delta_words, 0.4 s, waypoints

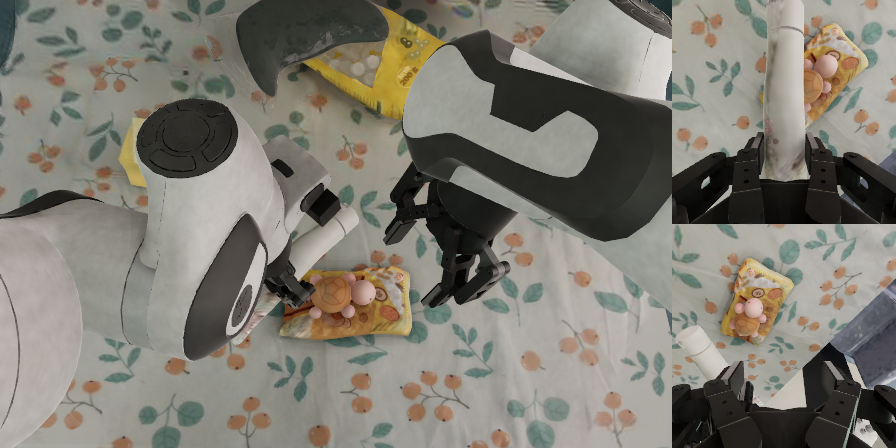R 80 680 282, -40 89 -21, 47 0 -88, 68. L -68 740 291, 10 99 7, 72 -2 -69, 34. Camera 870, 0 90 43, 100 0 0

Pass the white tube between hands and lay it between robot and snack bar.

R right 0 tipaway 0 open 1 L right 37 up 5 near 33 tipaway 3 cw 11 tipright 1 close 17
